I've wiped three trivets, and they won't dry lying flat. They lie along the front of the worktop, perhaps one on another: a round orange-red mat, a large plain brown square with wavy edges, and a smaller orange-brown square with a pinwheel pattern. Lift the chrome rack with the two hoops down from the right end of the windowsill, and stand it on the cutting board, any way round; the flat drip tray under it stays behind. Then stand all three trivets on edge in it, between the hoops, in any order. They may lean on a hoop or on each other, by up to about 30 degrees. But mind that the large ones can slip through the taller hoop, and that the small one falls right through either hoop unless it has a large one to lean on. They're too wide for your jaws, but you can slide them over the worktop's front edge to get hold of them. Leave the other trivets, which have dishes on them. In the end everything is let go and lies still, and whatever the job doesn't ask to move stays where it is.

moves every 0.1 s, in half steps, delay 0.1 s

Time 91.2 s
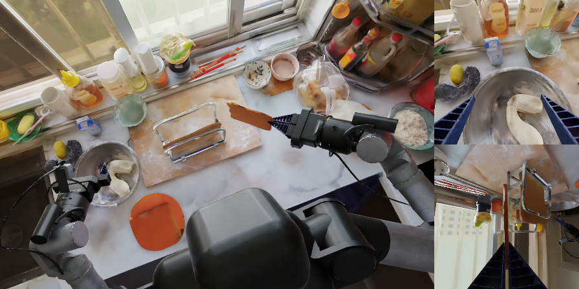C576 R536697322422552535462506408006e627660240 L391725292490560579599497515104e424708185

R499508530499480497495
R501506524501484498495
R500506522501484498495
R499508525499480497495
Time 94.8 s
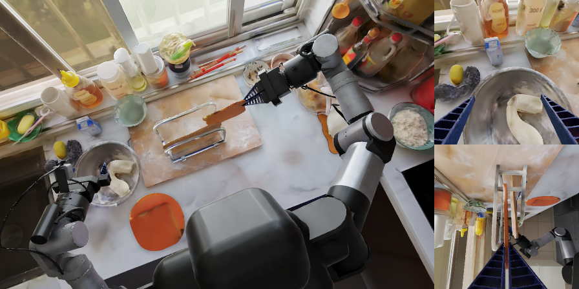C576 R517709339421553469540505408006e591668302 L391725292490560579599497515104e424708185

R478508490498500506495
R475508488498500506495
R475508488498500506495
R475506488497498507495
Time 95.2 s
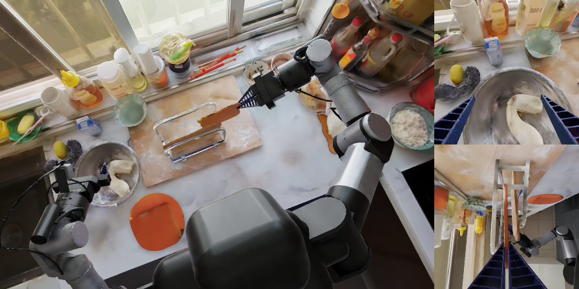C576 R512711338419550469539506408006e590670301 L391725292490560579599497515104e424708185

R473506487497498507495
R479504492
R480504490496500505495
R476506489496500505495
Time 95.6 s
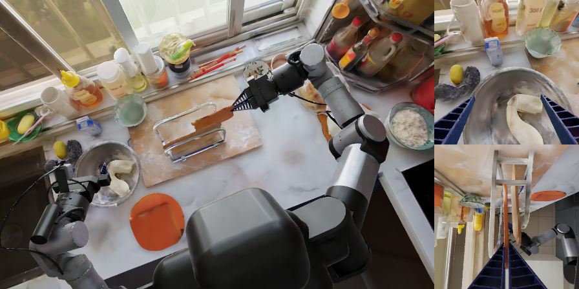C576 R507712336418546467540506408006e589673301 L391725292490560579599497515104e424708185

R475510488498500506495
R475508488497500507495
R475508486497500507495
R480506490
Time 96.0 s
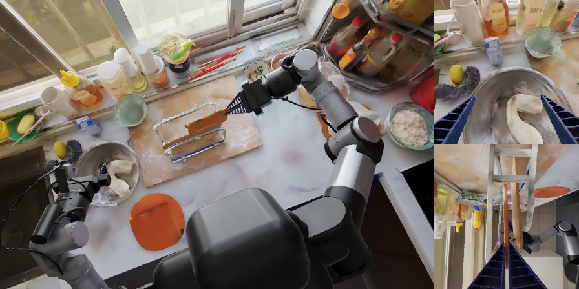C576 R502714333416542466539505408006e587676301 L391725292490560579599497515104e424708185

R480508490499498504495
R478512491498498506495
R478514491
R485510494
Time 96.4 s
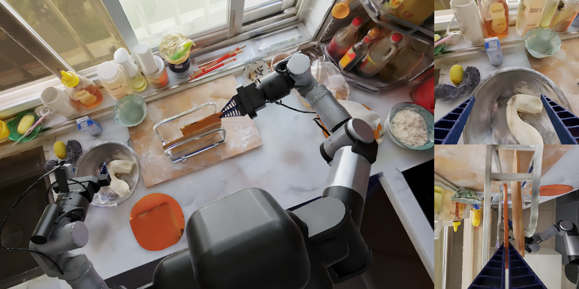C576 R498716332415539465540506409006e585678300 L391725292490560579599497515104e424708185

R488514493
R486520492
R485524494
R491516496
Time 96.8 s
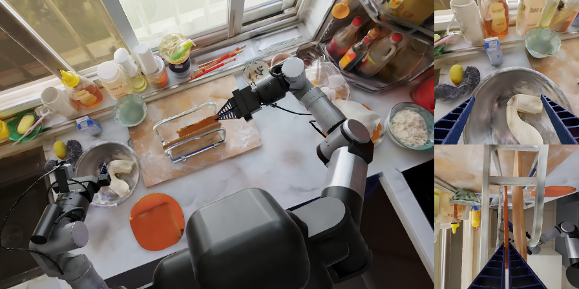C576 R495720330415539465540506409006e583680300 L391725292490560579599497515104e424708185

R496516499
R499520502
R500522500
R499518502
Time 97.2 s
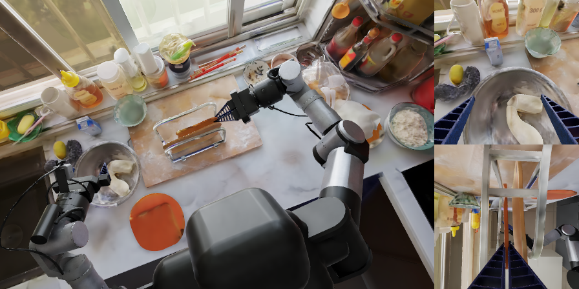C576 R494724330415539465540506408006e580682300 L391725292490560579599497515104e424708185

R500512500
R498512499
R498512499
R501512498
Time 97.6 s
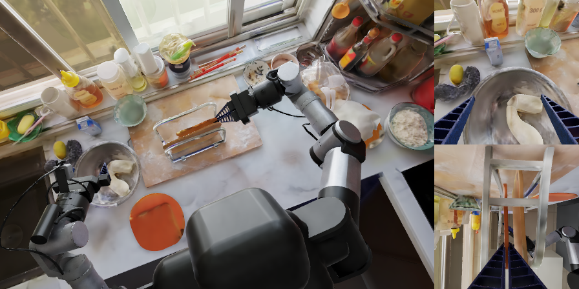C576 R493727330415539465540506408006e579683300 L391725292490560579599497515104e424708185

R502510501
R500510500
R498510499
R500508500
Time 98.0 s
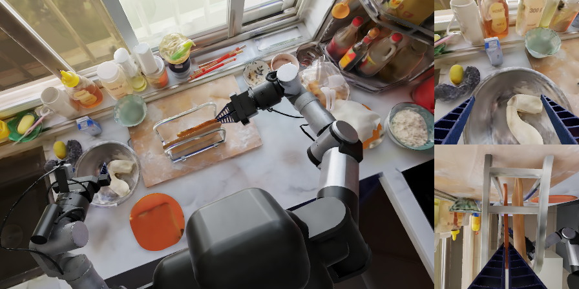C576 R494729330415539465540506408006e577684300 L391725292490560579599497515104e424708185

R500508500
R500506500
R501506498
R501506498
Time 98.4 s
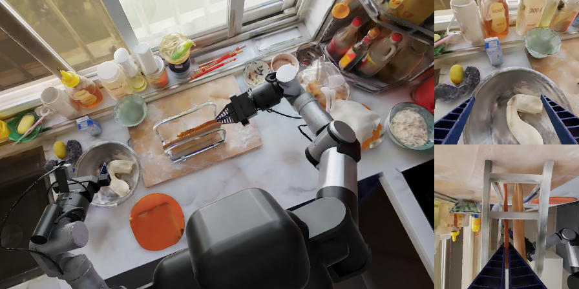C576 R494731330415539465540506408006e576684300 L391725292490560579599497515104e424708185

R499506497
R501506498501500503495
R501506498
R501506498
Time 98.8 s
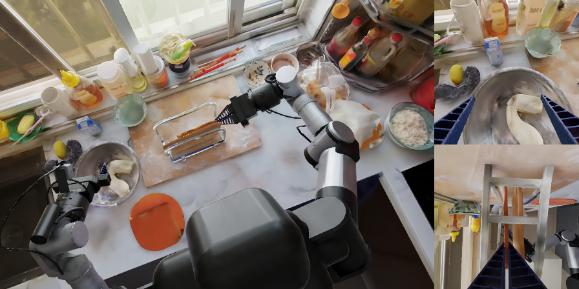C576 R494732330414539466540507409006e575685300 L391725292490560579599497515104e424708185

R501506498
R501506498
R501504498
hold
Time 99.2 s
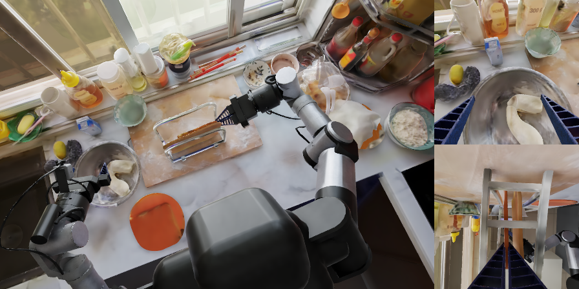C576 R494733330414538466540507408006e575685300 L391725292490560579599497515104e424708185

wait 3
R500500500502500501514
R500500500502500501506
hold
hold
